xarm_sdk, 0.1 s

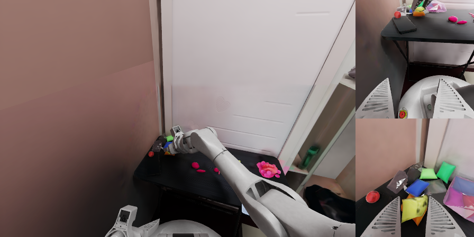R 547 65 45, 64 32 -70, 45 -90 0, 67. L 188 168 -22, 69 -15 -71, -21 -98 0, 119. Base. Camera -121 24 645, 86 0 -50, -1 -100 0
right.set_servo_cartesian([546.7, 65.5, 45.3, -179.8, -45.9, 26.3])
right.set_gripper_position(473)
left.set_servo_cartesian([188.2, 167.7, -22.3, -179.9, -44.8, -12.2])
left.set_gripper_position(842)
base.move(0.0, 0.0, 0.0)

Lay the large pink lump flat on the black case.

right.set_servo_cartesian([545.6, 63.4, 69.4, -180.0, -46.3, 26.9])
right.set_gripper_position(363)
